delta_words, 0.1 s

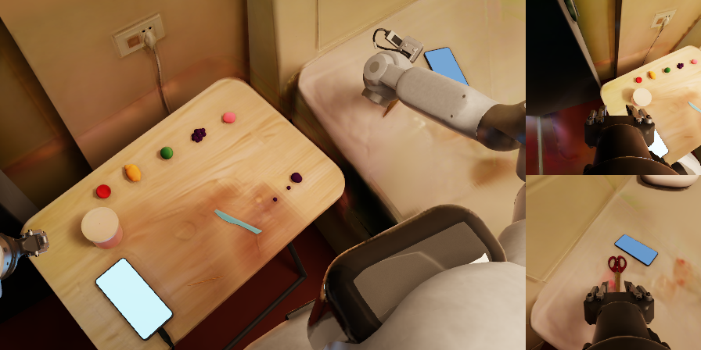R 333 1127 790, 31 82 48, 83 1 -56, 41. L -398 895 306, -13 91 40, 95 0 30, 49. Camera 1187, 0 90 44, 100 0 0

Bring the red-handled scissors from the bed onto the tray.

R right 5 down 7 away 4 cw 1 close 1 L right 0 open 1
